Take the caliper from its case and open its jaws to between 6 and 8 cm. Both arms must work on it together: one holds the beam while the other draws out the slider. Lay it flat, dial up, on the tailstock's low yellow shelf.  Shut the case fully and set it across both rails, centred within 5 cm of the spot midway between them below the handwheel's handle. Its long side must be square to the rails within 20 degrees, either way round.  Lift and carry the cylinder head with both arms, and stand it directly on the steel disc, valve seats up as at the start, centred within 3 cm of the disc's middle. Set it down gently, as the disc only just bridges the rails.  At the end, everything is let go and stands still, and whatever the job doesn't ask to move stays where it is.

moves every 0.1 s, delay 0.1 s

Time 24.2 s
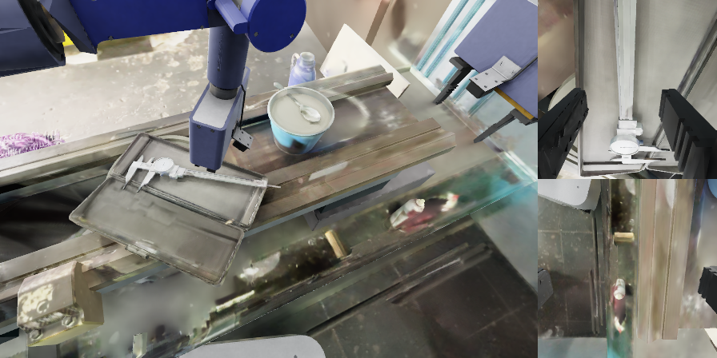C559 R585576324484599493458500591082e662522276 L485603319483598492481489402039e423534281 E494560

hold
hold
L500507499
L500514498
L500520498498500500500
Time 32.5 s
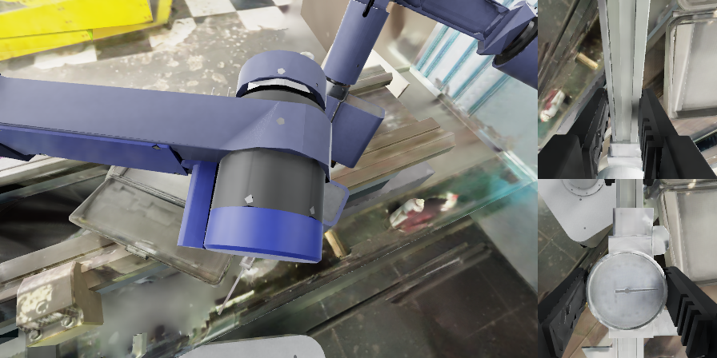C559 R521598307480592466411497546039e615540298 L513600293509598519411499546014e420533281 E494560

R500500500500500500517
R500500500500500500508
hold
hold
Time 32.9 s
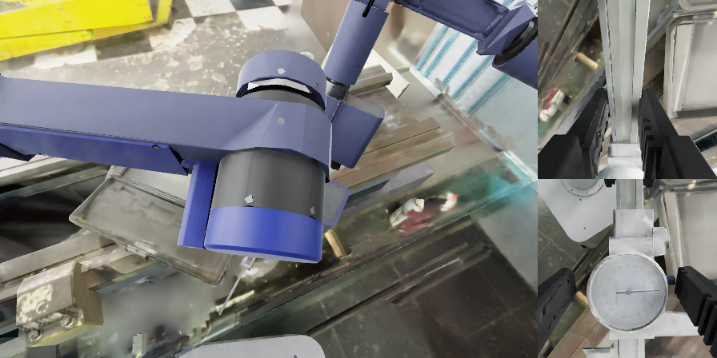C559 R521598307480592466411497546055e615539298 L513600293509598519411499546014e420533281 E494560

hold
R502492503
R504484506
R505475510 L500499500
R506470512 L500497500
R506468512 L500491500
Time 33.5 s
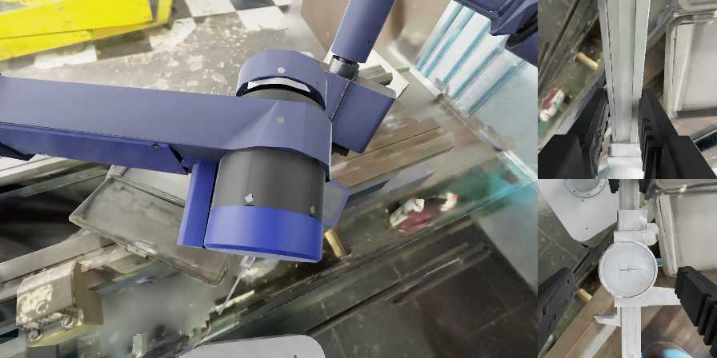C559 R523588310480592466411498546055e614535298 L513599293509598519411499546014e420532281 E494560

R507469512 L500486500
R505477508 L500485499
R503485505 L500485500
R501493503 L500491500
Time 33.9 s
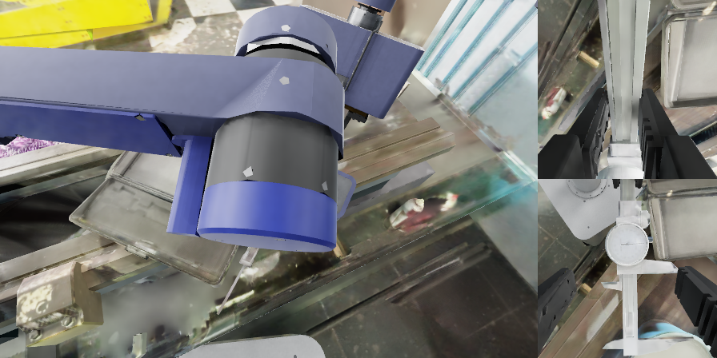C559 R525579314480592466411498546055e614530298 L513594293509598519411499546014e420530280 E494560

R500498501 L500497500
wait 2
B501499505
B502498511
B502497516
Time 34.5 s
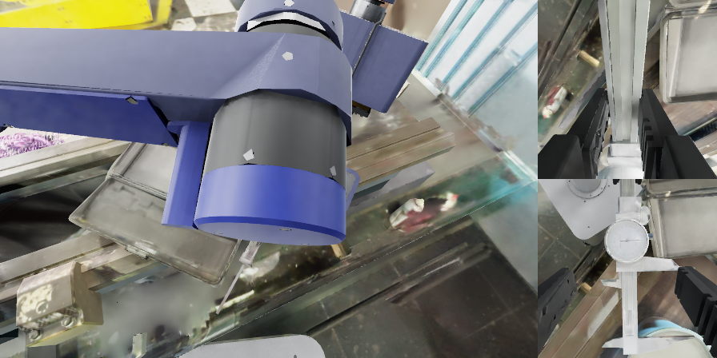C559 R525577314480592466411497546055e613529298 L513593293509598519411499546014e420529280 E494560

B503497519
B503497520
B503497521
B503497521
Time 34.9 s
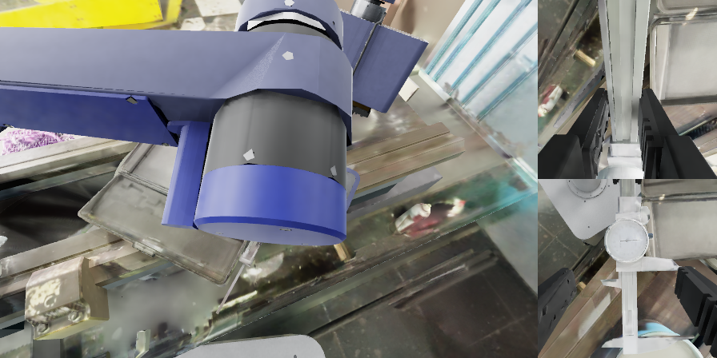C559 R525577314480592466411497546055e613529298 L513592293509598519411499546014e420529280 E494560

B503497521
B503497521
B503497521
B503497521
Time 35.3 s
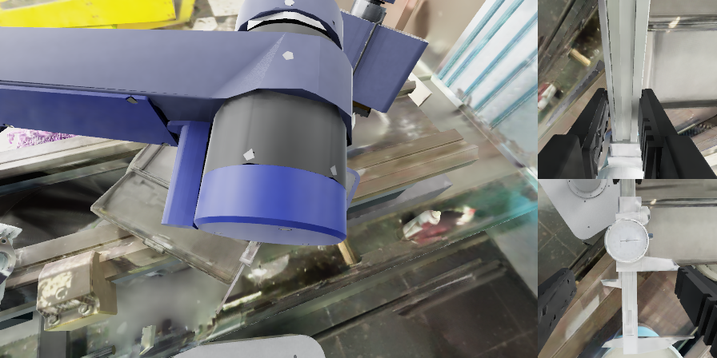C559 R525577314480592466411497546055e613529298 L513592293509598519411499546014e420529280 E494560

B503497521
B503497521
B503496521
B503496521
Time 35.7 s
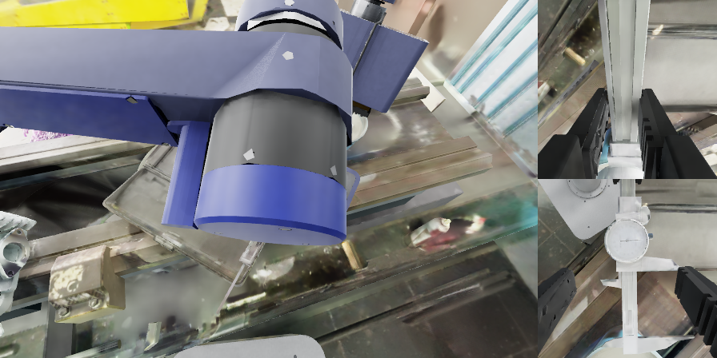C559 R525577314480592466411497546055e613529298 L513592293509598519411499546014e420529280 E494560

B503496522
B503497521
B503497521
B503497521
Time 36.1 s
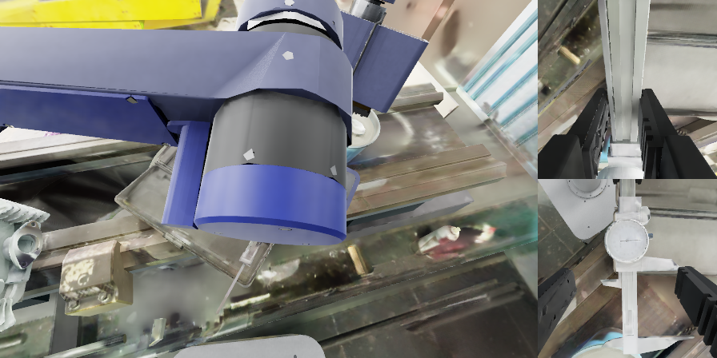C559 R525577314480592466411497546055e613529298 L513592293509598519411499546014e420529280 E494560

B503497521
B504497522
B504497522
B503496522
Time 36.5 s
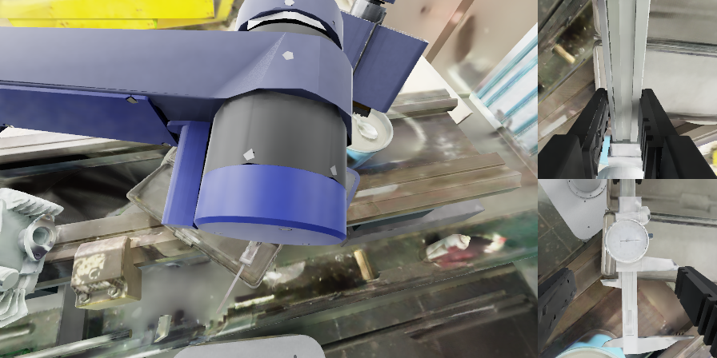C559 R525577314480592466411497546055e613529298 L513592293509598519411499546014e420529280 E494560

B503496521
B503496521
B503497521
B503497521
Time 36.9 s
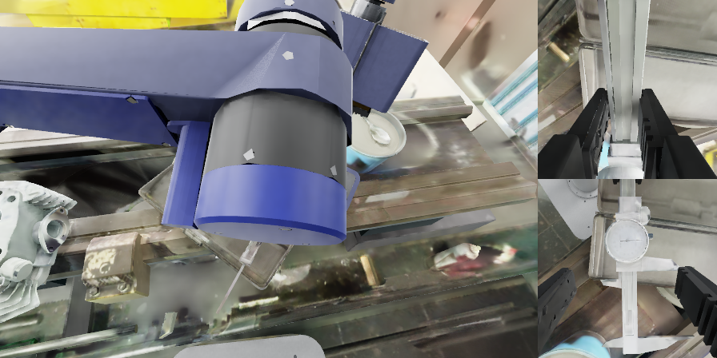C559 R525577314480592466411497546055e613529298 L513592293509598519411499546014e420529280 E494560

B503497521
B503496521
B503496521
B503496521
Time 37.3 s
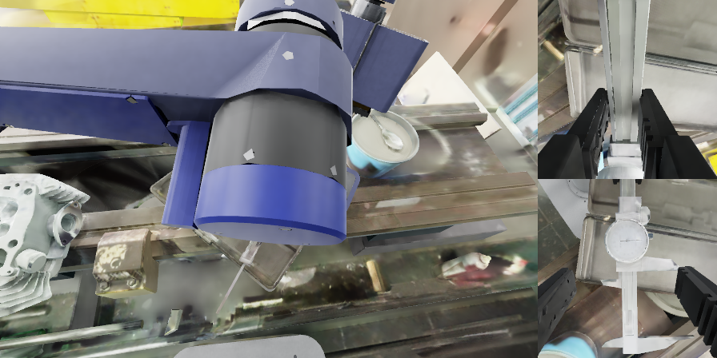C559 R525577314480592466411497546055e613529298 L513592293509598519411499546014e420529280 E494560

B503497521
B503497522
B503497522
B503496522
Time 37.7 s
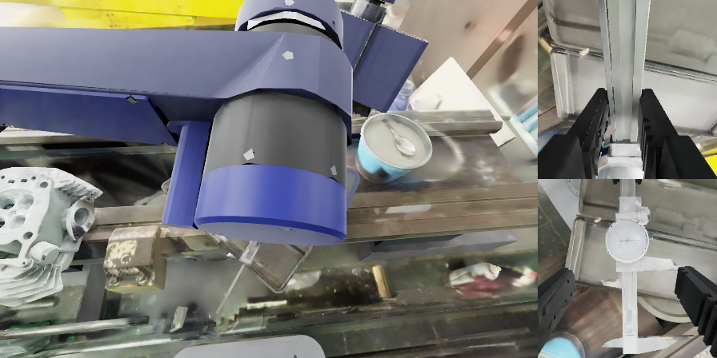C559 R525577314480592466411497546055e614529298 L513592293509598519411499546014e420529280 E494560

B503496521
B503496521
B503497521
B503497521
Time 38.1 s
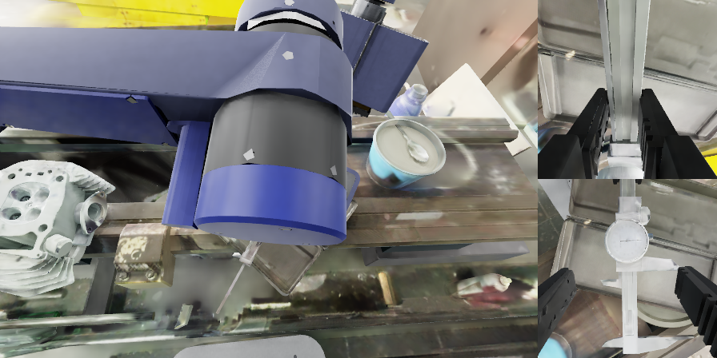C559 R525577314480592466411497546055e613529298 L513592293509598519411499546014e420529280 E494560

B503497521
B503496521
B503496521
B503496521
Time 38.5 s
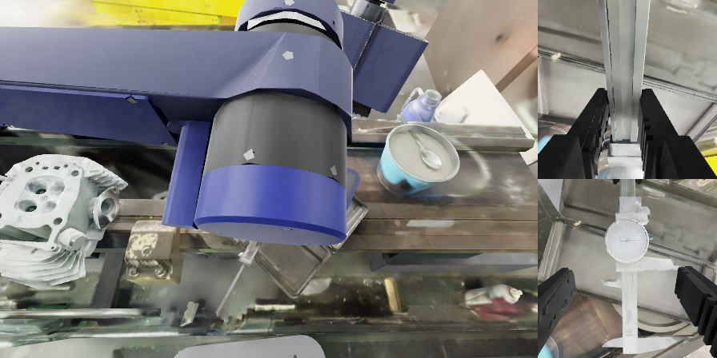C559 R525577314480592466411497546055e613529298 L513592293509598519411499546014e420529280 E494560

B503496521
B503496522
B503496522
B503497522
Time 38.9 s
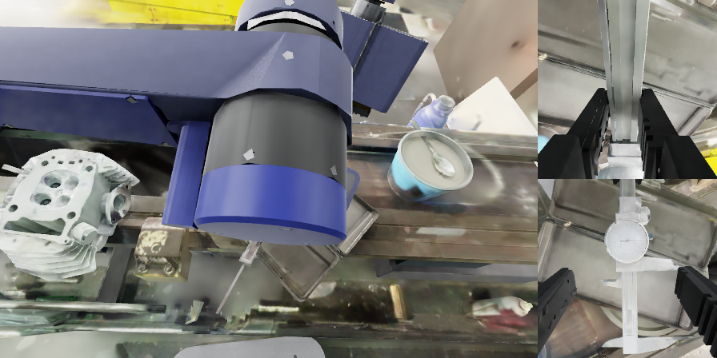C559 R525577314480592466411497546055e613529298 L513592293509598519411499546014e420529280 E494560

B503497521
B503497521
B502496521
B502496521
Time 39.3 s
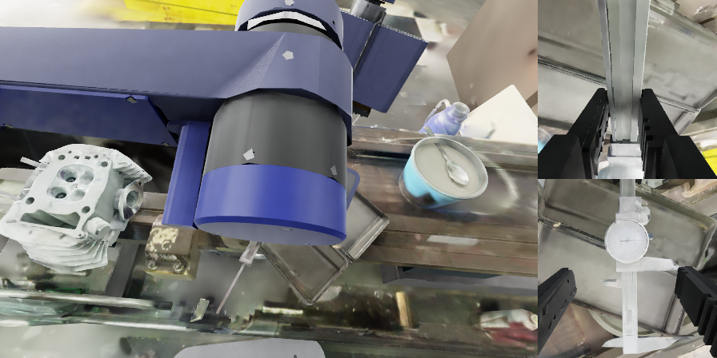C559 R525577314480592466411497546055e613529298 L513592293509598519411499546014e420529280 E494560

B503496521
B502497516
B502498510
B501498505
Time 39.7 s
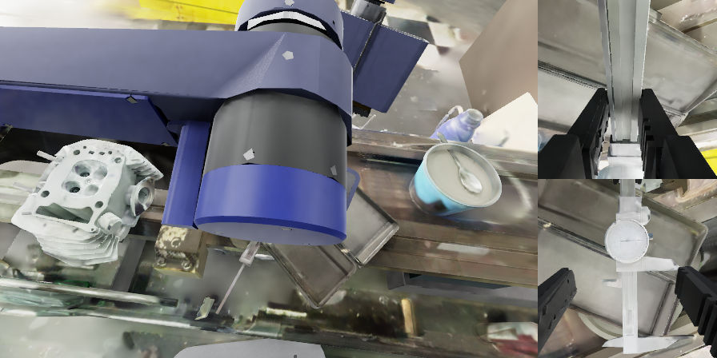C559 R525577314480592466411497546055e614529297 L513592293509598519411499546014e420529281 E494560

hold
hold
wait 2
R506503510502496499500 L493499506500493499490
R512506519504492498505 L486498512500487499490
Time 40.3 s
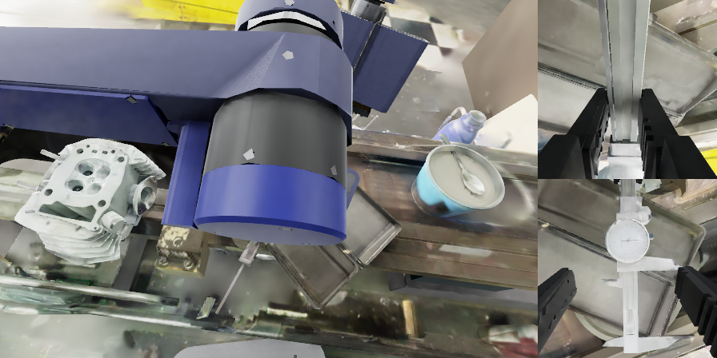C559 R526578315480592467411497545055e613529298 L513592293509598519410500544014e420529280 E494560

R516508528506490497511 L479496519500482500490
R519509534507488496508 L475495522500477500490
R521509535507488496509 L473495524501476499490
R521510535508487496507 L472495524501475499490
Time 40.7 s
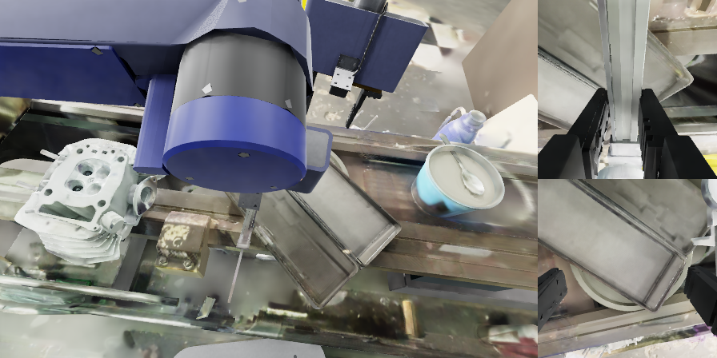C559 R533581328490596473404498528068e609527298 L504591301504598521401500515014e415527281 E494560

R517508529506490497507 L472494524500475500490
R513506522505493498505 L472494524500475500490
R507504513503495499500 L471495522501475499490
R503502506 L469495519501476499490
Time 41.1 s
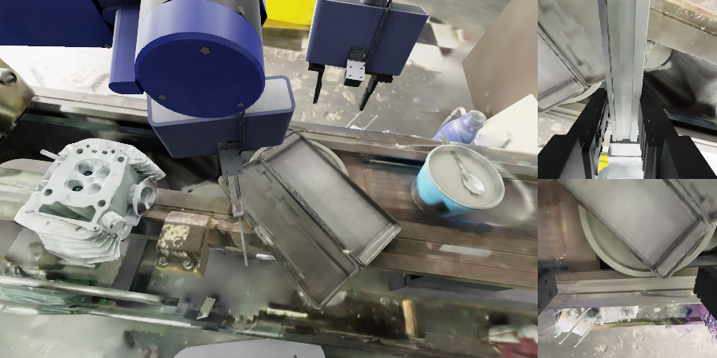C559 R540584339497598480401500514077e607525297 L492588312496598522403501476014e409525281 E494560

R501500502 L465495509500477500490
L461496501500477500490
L456497492500478500490
L453497485500479500490
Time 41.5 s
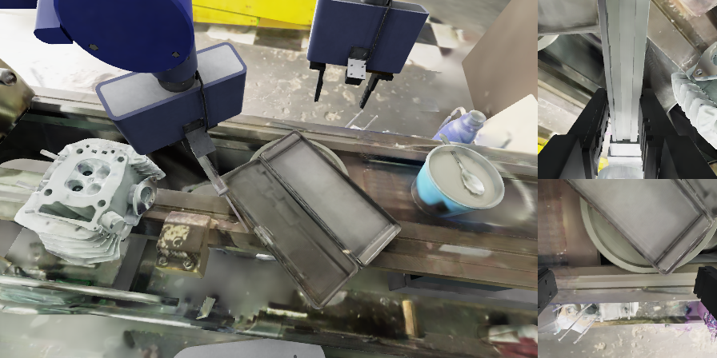C559 R541584340497598480401500513077e607525297 L476586314489597519418502442014e400524280 E494560

L452497483500480500490
L452497483499480501490
L452497483499479500490
L451497483500479500490
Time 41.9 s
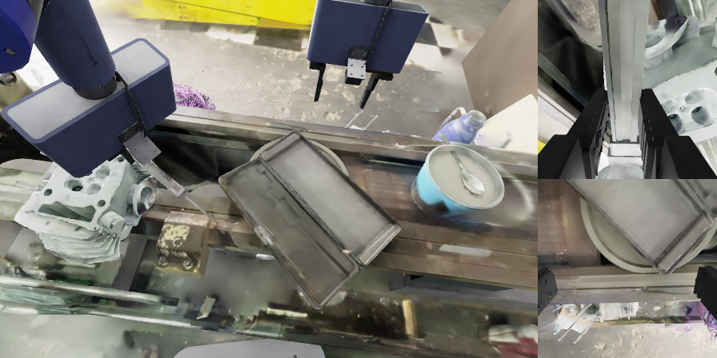C559 R541584340497598480401500513077e606525297 L453585306482598514445502417014e381524277 E494560

L451496483500480500490
L452497482500480500490
L451498486500483500490
L450498491501486500490
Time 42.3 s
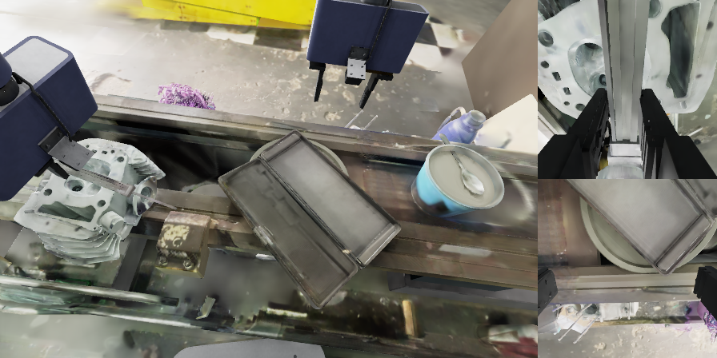C559 R541584340497598480401500513077e606525297 L431584299479597508471502404014e364525270 E494560

L449499497502490500490
L449501500502495500490
L449501503503497499490
L449501505503498499490
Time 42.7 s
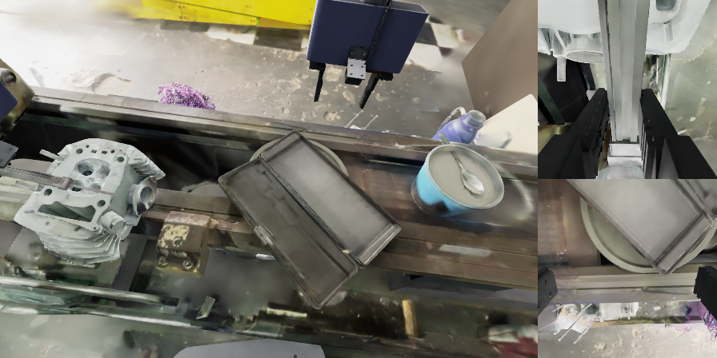C559 R541584340498598480401500513077e606525297 L412583299478597510480505402014e349528261 E494560

L449502505503497499490
L449502504503497500490
L448502504503498500490
L448502505503498499490
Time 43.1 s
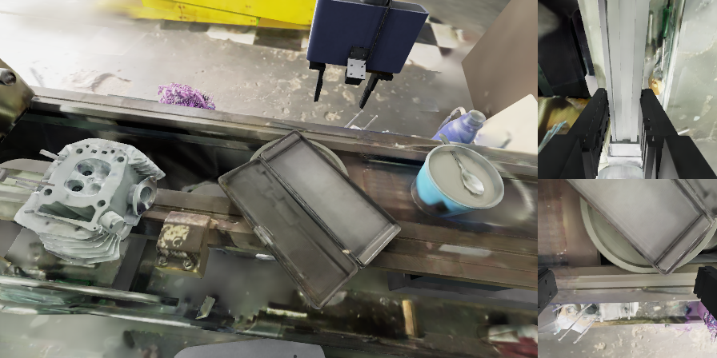C559 R541584340498598480401500513077e606525297 L390584301479597514483510402014e334533247 E494560

L448502505503497499490
L448501505504497499490
L449502506506498499490
L449504506507498499490
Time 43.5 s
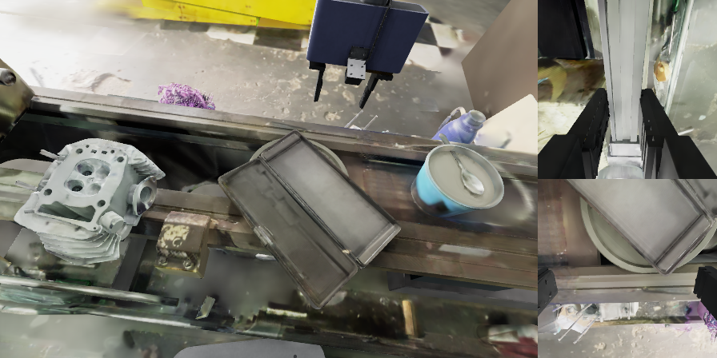C559 R541584340498598480401500513077e606525297 L368584303480596519485516402014e323538232 E494560

L449505507509498498490
L450505508512499498490
L450506508512499498490
L452507509512499498490
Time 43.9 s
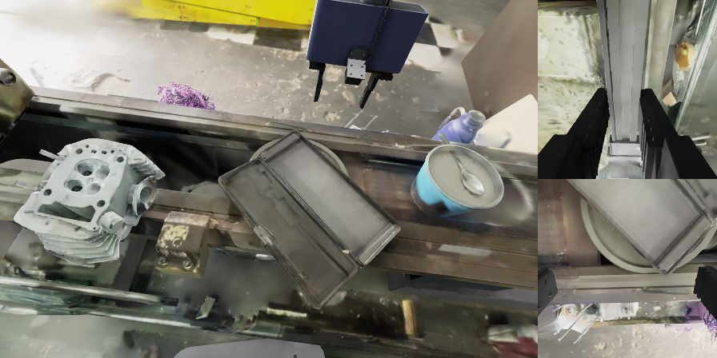C559 R541584340498598480401500513077e606525297 L347586307482593533487531406014e316544213 E494560

L458507509510499499490
L464508509508499499490
L474507509506500499490
L481506507503500500490
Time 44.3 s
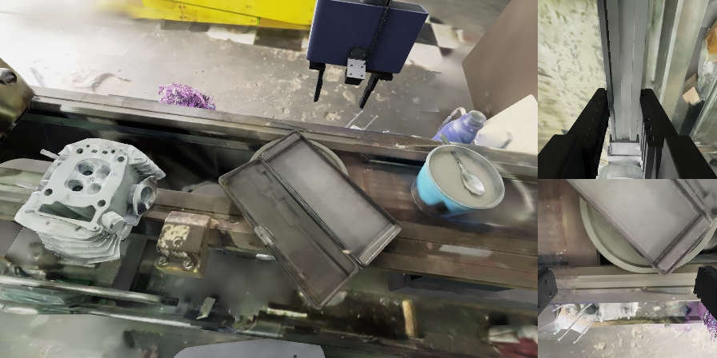C559 R541584340498598480401500513077e606525297 L329589312484587547488546412014e313548199 E494560

L490504504
L498501501
hold
hold
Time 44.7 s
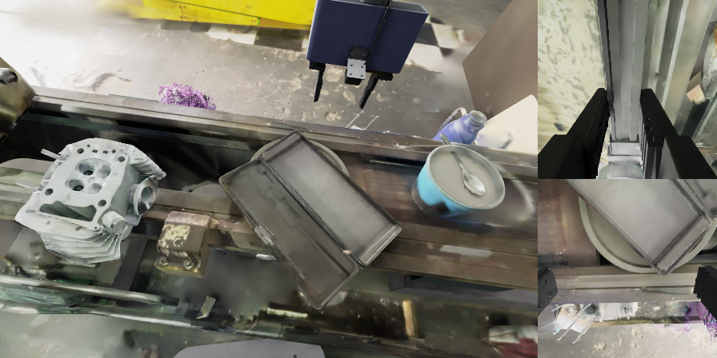C559 R541584340498598480401500513077e606525297 L327590313484586548488546412014e313548198 E494560

L500500506
L501500512
L503500518501501500490
L503500523
L503500522500502500490
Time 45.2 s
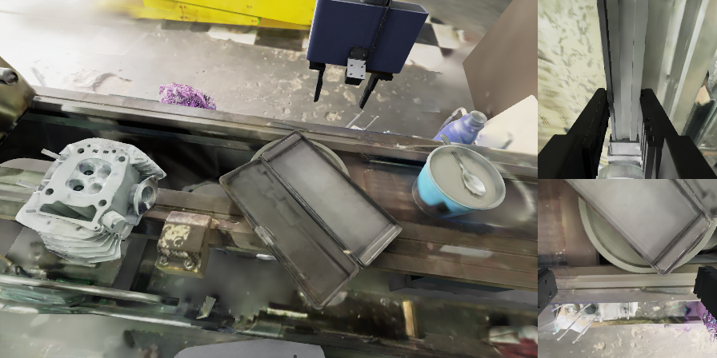C559 R541584340498598480401500513077e606525297 L327590319484586548488547413014e314548203 E494560

L503500521
L503500517
L502501514
L502503510
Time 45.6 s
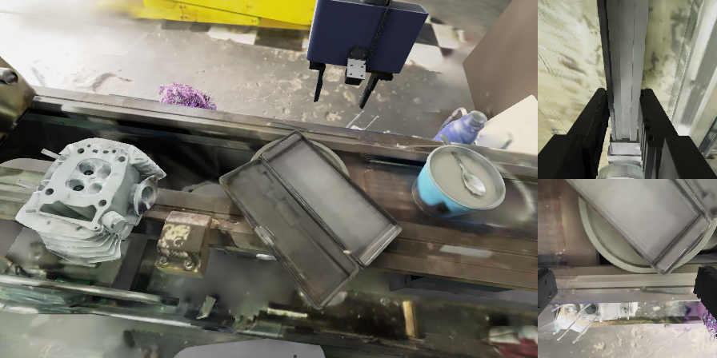C559 R541584340498598480401500513077e606525297 L328590328485586548487547413014e315547210 E494560

L502504508
L501504505
L501503503
L500502501
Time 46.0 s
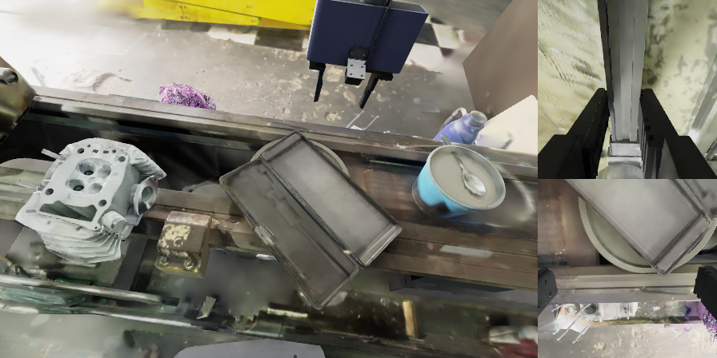C559 R541584340498598480401500513077e606525297 L328591331485586549487547413014e316547213 E494560

hold
hold
hold
L501500501500500500514
L501500500500500500512
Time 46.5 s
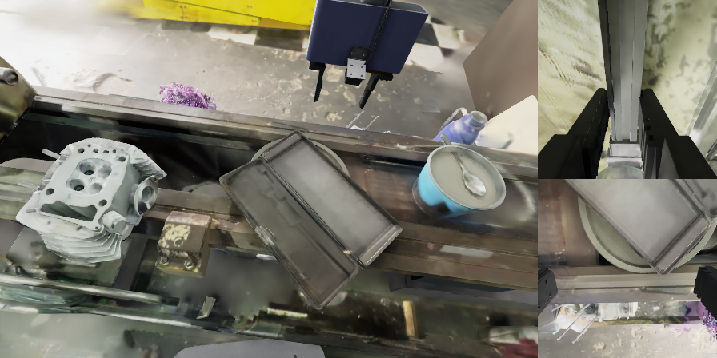C559 R541584340498598480401500513077e606525297 L328591331485586549487547413017e316547213 E494560

L501500500500500500506
hold
hold
hold
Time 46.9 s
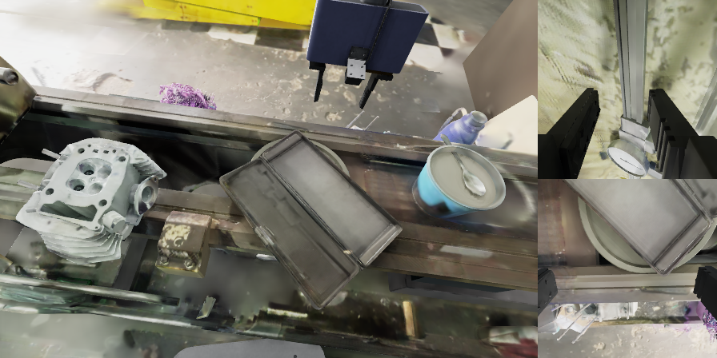C559 R541584340498598480401500513077e606525297 L328591331485586549486548413026e316547213 E494560

L501494496
L502487492
L503480489501500500506
L504477487501500500506
L503480489500500500505
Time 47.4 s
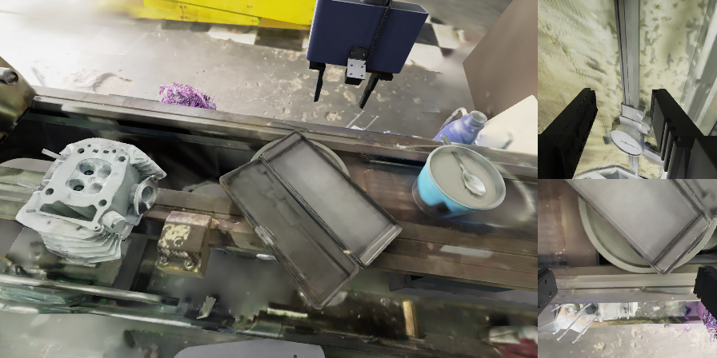C559 R541584340498598480401500513077e606525297 L330585327485586549486548413030e315546211 E494560

L502483491
L501491495
L500498499
hold
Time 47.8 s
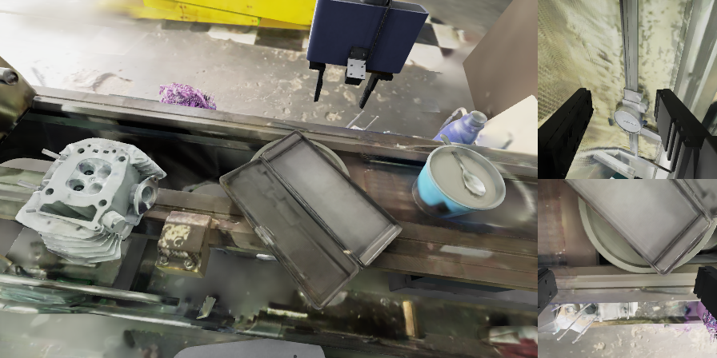C559 R541584340498598480401500513077e606525297 L331580324485585550486548413034e315545210 E494560

hold
L512499492497497496500
L523498484495494492500
L533497478493493489506
L539496473491491487506
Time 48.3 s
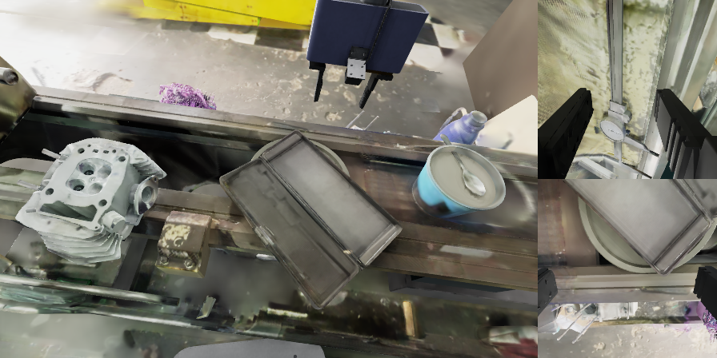C559 R541584340498598480401500513077e606525297 L339579318491590542499542409037e315544212 E494560

L542495471490490487506
L544495471490490487500
L544495471491490486506
L543495471491490486500
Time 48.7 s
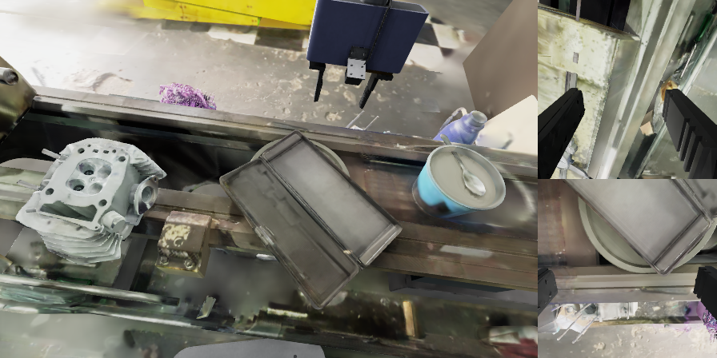C559 R541584340498598480401500513077e606525297 L356578306503596529519528406044e316542215 E494560

L545496477490489487507
L547497482489488488506
L550498489488485489510
L552499495487483490508
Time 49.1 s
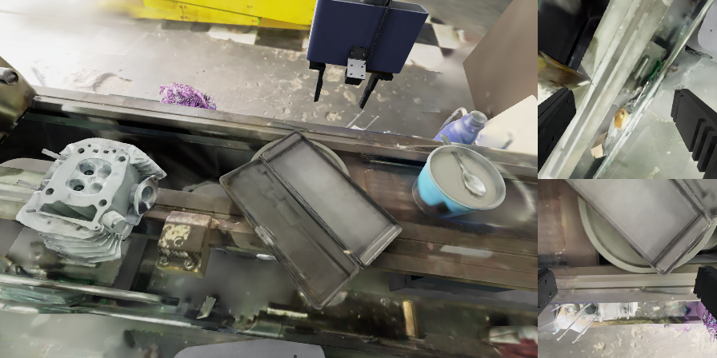C559 R541584340498598480401500513077e606525297 L376576297518597515542507410055e318540220 E494560

L554499498487483490510
L554500499487482490508
L554500500487483491511
L554500500486483491508
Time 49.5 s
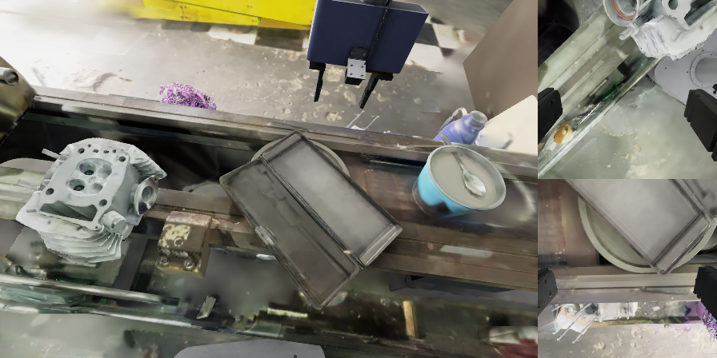C559 R541584340498598480401500513077e606525297 L399576296530595503565481426070e324537233 E494560

L554501498488484491508
L554502496490485492506
L553503493492488493500
L553505490495491493500
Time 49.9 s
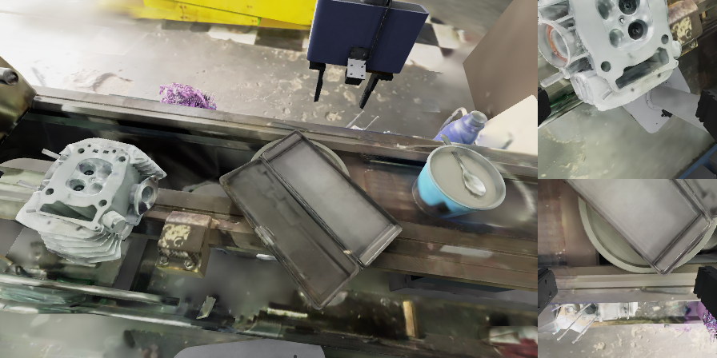C559 R541584340497598480401500513077e606525297 L423576295543590496577461450080e330536242 E494560

L552506489496491494500
L551506489496492495500
L552506488497492494500
L552507488497492494500
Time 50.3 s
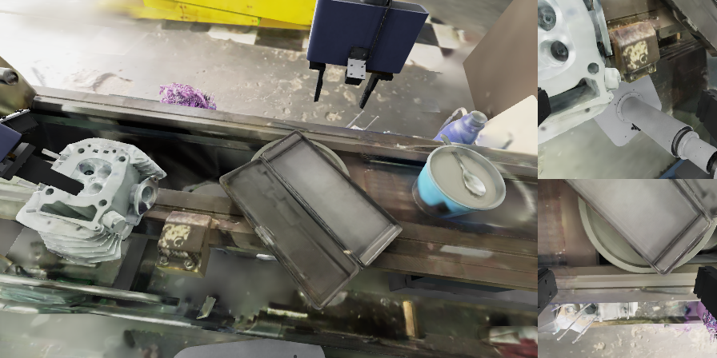C559 R541584340497598480401500513077e606525297 L446578290552585497579451464081e335536250 E494560

L551507488496492495500
L552506488496492494500
L552506488497492494500
L552507488497492495500
